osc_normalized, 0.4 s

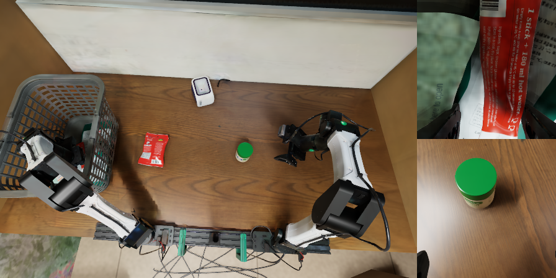R 335 -235 165, 16 62 -76, 97 -24 0, 97. L 252 566 49, 3 -7 -100, 46 -88 8, 47. Camera 26 36 908, 40 0 -92, 6 -100 2

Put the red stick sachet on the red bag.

[0.000, 0.000, 0.000, 0.000, 0.000, 0.000, -0.99, 0.003, 0.009, 0.001, 0.000, 0.003, 0.009, 0.14]
